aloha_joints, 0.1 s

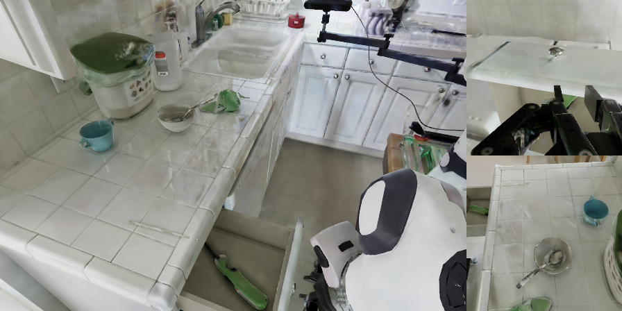R joints 55 22 2 -133 -40 141 91, 308 366 4, 27 -31 -91, 3 95 -31, 30. Camera 370 615 537, 27 -70 -66, -93 -36 0
[0.956, 0.383, 0.043, -2.313, -0.697, 2.463, 1.584, 0.34]

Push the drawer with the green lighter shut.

[1.073, 0.492, 0.014, -2.265, -0.884, 2.425, 1.747, 0.12]
